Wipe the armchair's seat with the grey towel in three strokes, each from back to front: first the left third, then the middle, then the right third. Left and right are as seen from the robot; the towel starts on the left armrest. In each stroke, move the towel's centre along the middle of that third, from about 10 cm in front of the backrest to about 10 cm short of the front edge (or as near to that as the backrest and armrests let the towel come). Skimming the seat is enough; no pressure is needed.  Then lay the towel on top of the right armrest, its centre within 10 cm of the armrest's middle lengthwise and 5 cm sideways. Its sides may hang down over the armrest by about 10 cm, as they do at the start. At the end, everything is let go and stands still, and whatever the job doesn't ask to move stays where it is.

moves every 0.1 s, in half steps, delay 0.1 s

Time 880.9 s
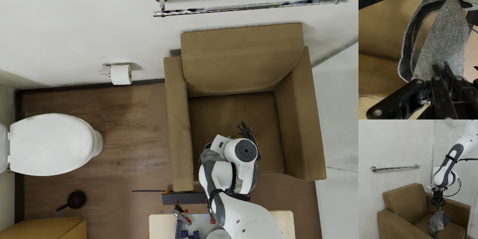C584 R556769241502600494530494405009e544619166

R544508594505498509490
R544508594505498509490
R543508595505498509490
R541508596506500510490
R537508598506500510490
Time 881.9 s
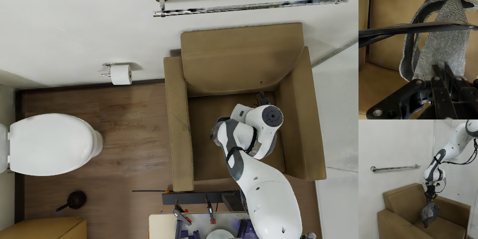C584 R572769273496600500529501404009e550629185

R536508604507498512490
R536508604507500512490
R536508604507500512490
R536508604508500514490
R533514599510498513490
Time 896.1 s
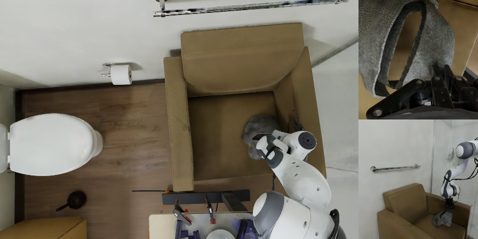C584 R628807242507599489529488405009e575651198

R492472380493498495491
R491472386494498497491
R491474395495496498491
R489474419496496500491
R490474430
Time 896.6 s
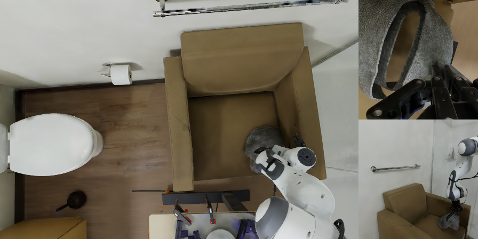C584 R629806224510598486528483405009e575647195

R491474439496496500491
R493474442
R494476448e506468469
R493476456e506470469
R493478460
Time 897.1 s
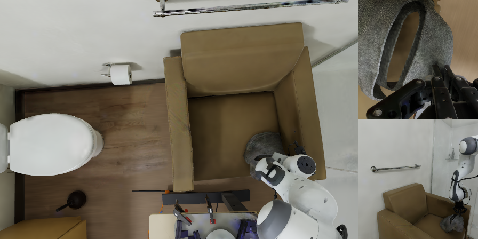C584 R629806216511598484529481406009e575645193

R491478464
R488480467
R489480469
R489480472
R490480478
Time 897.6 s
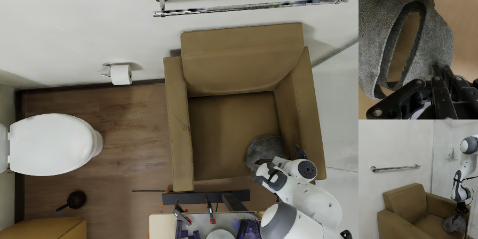C584 R630806211511598483529481406009e577644192

R490480483
R489480485
R490480487
R490480487
R491480489
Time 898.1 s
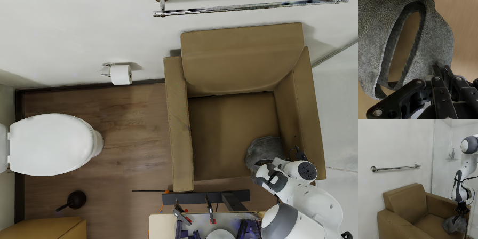C584 R629805210511598483529481406009e577643191

R494484490
R496490493
R498498497
hold
R503504501
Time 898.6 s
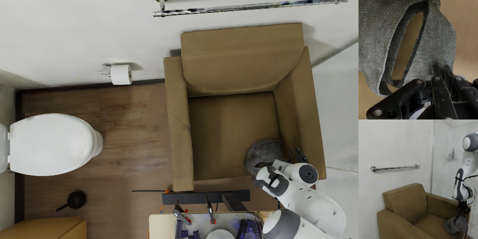C584 R628802209510598484529482406009e576640189

R503504501
R503504501
R503504501
R503504501
R503504501
R503504501
R503504501
R503504501
R503504501
R503504501
R504504502
R504502502
hold
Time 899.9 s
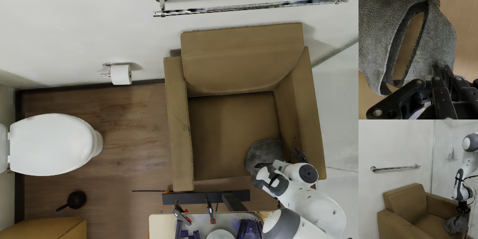C584 R628803209510598484530481406009e576640189

hold
R499476510
R496452518502502503491
R495432528503502505491
R492414534505502509491
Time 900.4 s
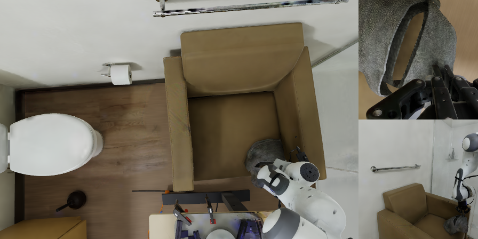C584 R629802210510598483530481406009e576640188

R489404541507500508491
R484402546508500509491
R480404550508500509491e481444435
R479408556508502509491e483450438
R482412561508502507491
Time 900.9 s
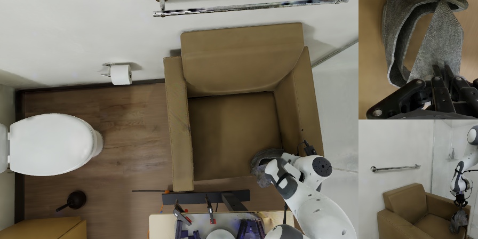C584 R629787218506599485531484406009e572632181

R485416563507502505491
R487420567509502504491
R485424571509504504491
R484426573509504504491
R482428574510506506491
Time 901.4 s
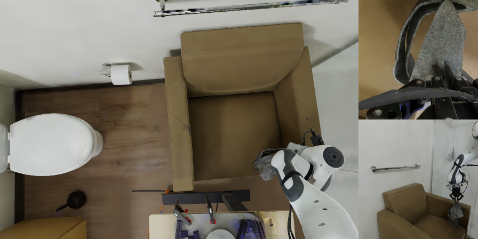C584 R628774231504599489533488406009e569627176

R482428577510506506491
R483428579510506506491
R482430582510506506491
R482430582511506507491
R480432583513504506491
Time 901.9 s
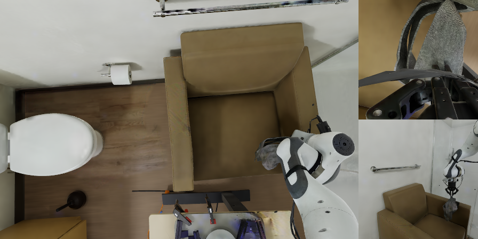C584 R628762245503600494533493406009e568626175

R480432583513504506491
R480432583511504507491
R480432583511504507491
R481432584511504507491
R482434586511504507491
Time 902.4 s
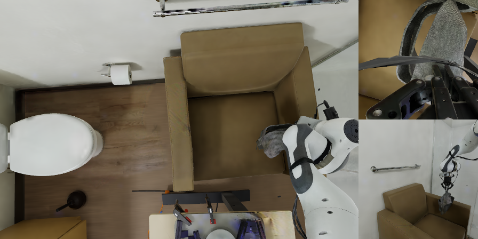C584 R627751259501600500534499406009e567626175

R481438589511504507491
R482440590511504507491
R485444591511504507491
R486446593511506507491
R487446595511506507491
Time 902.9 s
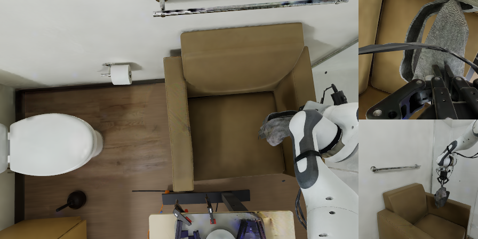C584 R625739273499600506535505406009e567627177

R487446595511504507491
R487446595512504509491
R486446597512504509491
R490446595512504509491
R493448593509504508491
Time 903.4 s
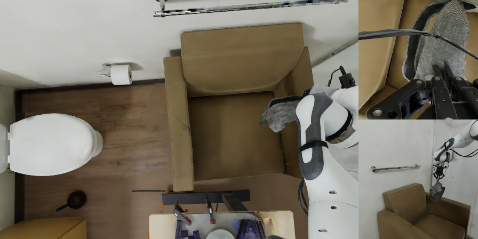C584 R624728288497599512535512407009e568630180

R502452589509504508491
R509456585512504509491
R523464577512504509491
R535468570512504509491
R550474559512504509491
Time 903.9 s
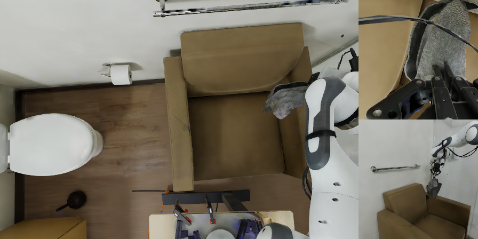C584 R626719300496599516535517408009e571635186

R563478554513502511491
R577486543513500511491
R589490539513500511491
R591494536515500510491
R591496536515498510491
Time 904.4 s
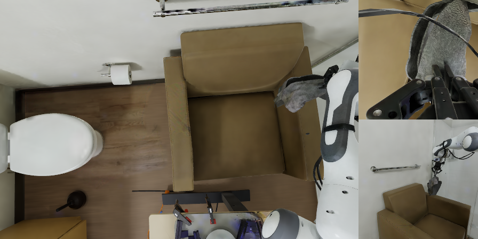C584 R639716305494598521534521408009e578643190

R589496535515498510491
R581500534515498510491
R579506534515498510491
R569514532515498510491
R562520532515498510491
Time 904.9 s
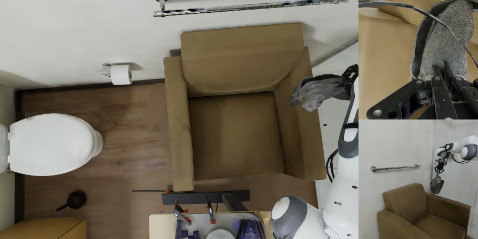C584 R654716307492597524534526410009e588657194

R553526525514500508491
R545530518513500506491e544610512
R535536505511500503491e526532492
R528536489506500503491
R522534474503500501491
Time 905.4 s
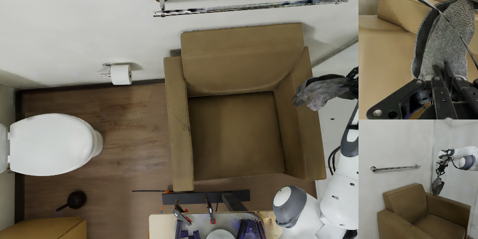C584 R663724308489596527534529411009e596672196

R513536463500500500491
R504538442495498498491
R499536425491498496491
R493528423491498496491
R493530414489500497491
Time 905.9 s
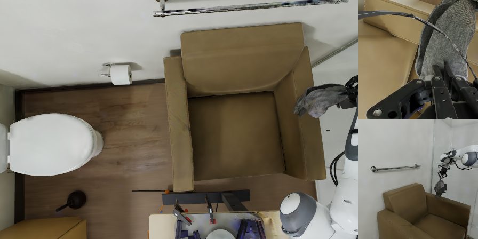C584 R668733302490596524535526410009e597666193

R492536408488500495491
R495536413488500495491
R496544412488500495491
R497550414488500495491e498440455
R498546423490500494491e501448458
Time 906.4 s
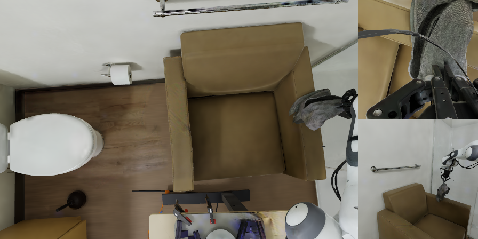C584 R669741289492598516536518408009e596657188

R496554429490500494491
R492558433491500496491
R489552444493500495491
R489558449493500495491
R492564449492502493491e508486477
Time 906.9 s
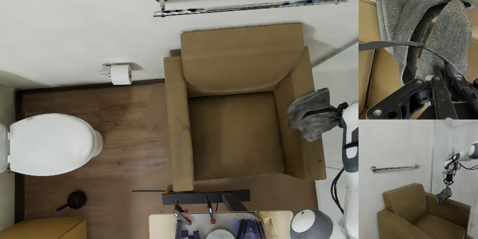C584 R671753277495600508538509408009e598655185

R497560454492502493491e511490478
R497568458492502493491
R497574467493502495491
R496572477494502494491
R497570483495504496491
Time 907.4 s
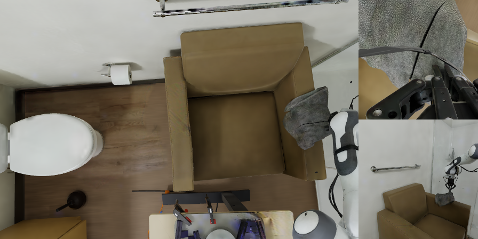C584 R671766268498600499540500408009e599656184

R499560487495504496491
R500552488495504496491e515518498
R501542493497502495491e512516498
R499534498499502494491
R498528504
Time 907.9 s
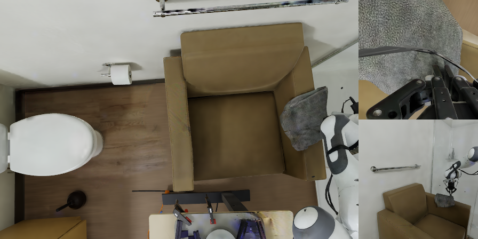C584 R672777263501600493540493409009e601660185

R496518505
R496518505502504499491
R496518505
R496520505
R498522504502504499491
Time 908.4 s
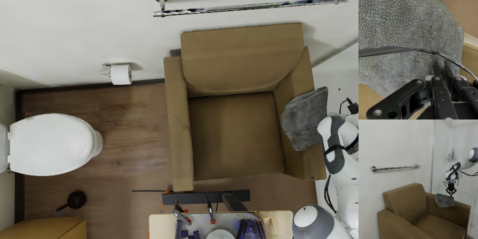C584 R672780263502600492540492409009e602661185

R498520505
R497514506e512510493
R498512508e511508491
R496510509
R496508509504504500491
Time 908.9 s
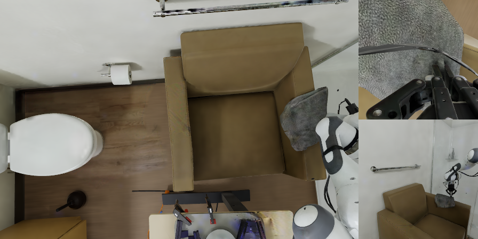C584 R672781262503600491540490409009e602662185

R495506512504504500491
R494506510
R496506509
R497504506
R497504506
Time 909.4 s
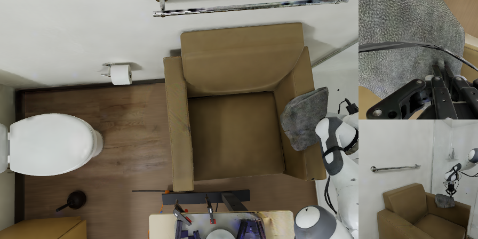C584 R672782263503600492539491408009e603662185

R498504504
R498504504
hold
hold
hold
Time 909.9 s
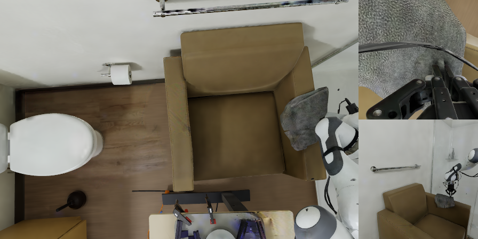C584 R672782263503600493538492408009e603663185

hold
R499502498500500500519
R499502498500500500519
R499502498498500501518
R497502495498500501509
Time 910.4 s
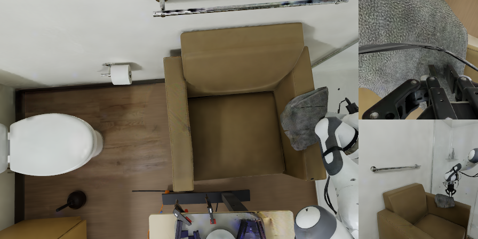C584 R672782264503600494538493408024e603663185

R501498493
R502496495
R502496495
R502496495
R502496495
R502496495
R502496495
R502464495498500501540
R500432496498500501540
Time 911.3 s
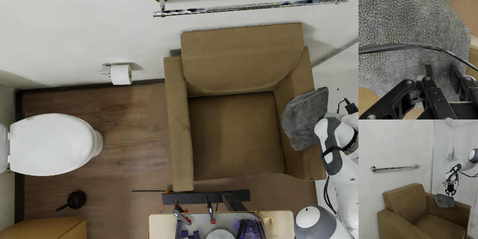C584 R672783264503600493538493408030e603662185

R501398497498500501540
R499376498498500501540
R494364501501500502537
R489362501502500503527
R487382501503498505517
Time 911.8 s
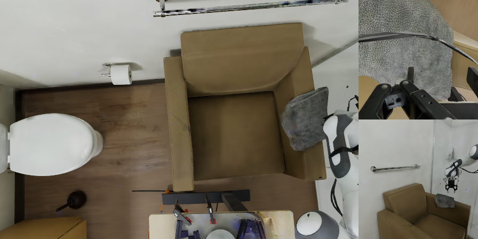C584 R673767263505600492538490408075e601656183

R486402499503498505507
R486438499503498505500
R487466501501498506500
R487486501502496508500e505494488
R488492502502496508500e507498489
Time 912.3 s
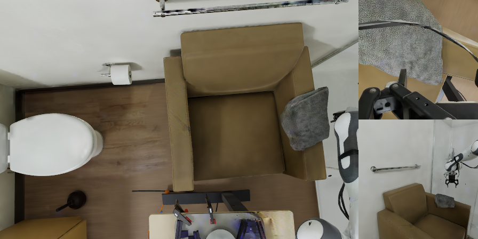C584 R673753263505599491537490408088e598650180

R490492503503496505500
R495494503
R497496502
R496496500
hold
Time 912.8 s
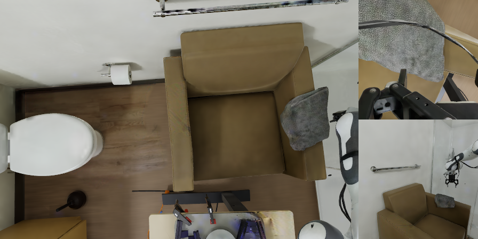C584 R672752264503600493538492408088e599650179

hold
hold
hold
hold
hold
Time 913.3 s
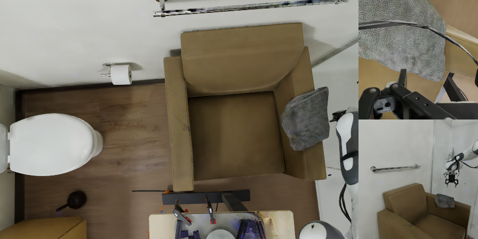C584 R672752264502600493539492408088e599649179

hold
hold
hold
hold
hold
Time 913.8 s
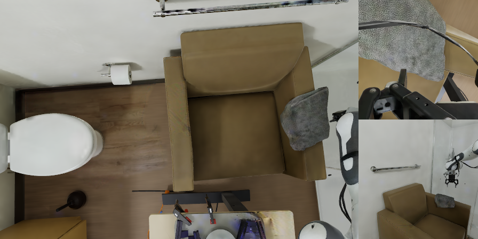C584 R672752264502600493539492408088e599649179

hold
hold
hold
hold
hold
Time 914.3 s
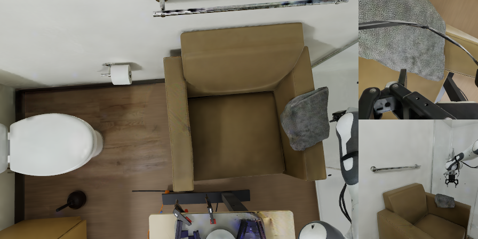C584 R672752264502600493539492408088e599649179

done
